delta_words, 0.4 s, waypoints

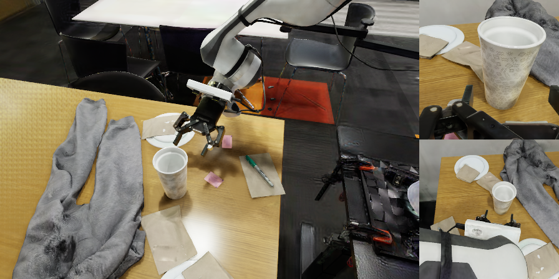R -65 539 467, -44 38 -81, -88 -2 47, 88. Camera 646, 0 73 69, 100 1 0

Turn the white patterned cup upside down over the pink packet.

R left 39 down 42 near 66 tipnear 1 cw 1 tipright 1
